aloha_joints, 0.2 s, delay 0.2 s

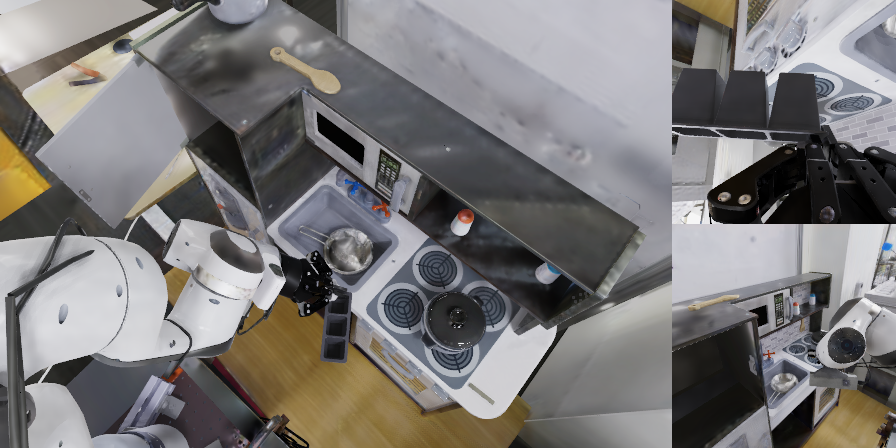R joints -18 0 22 -152 -95 139 144, 474 -75 121, 46 -62 -63, 82 57 4, 8. Camera 272 -244 952, 34 29 -89, 65 -76 0
[-0.307, -0.002, 0.377, -2.656, -1.652, 2.429, 2.512, 0.09]

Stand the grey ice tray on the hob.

[-0.310, 0.193, 0.359, -2.430, -1.551, 2.293, 2.416, 0.00]
